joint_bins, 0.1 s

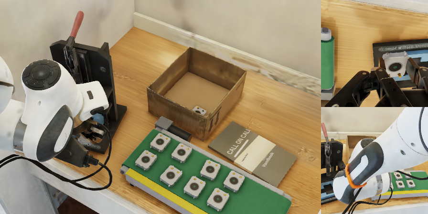R joints -2 17 15 -141 -6 176 4, 543 152 98, 30 15 -94, -27 96 7, 38. Camera 149 -369 899, 54 40 -74, 59 -81 0

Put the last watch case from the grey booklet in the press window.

137 135 123 136 127 128 131 58
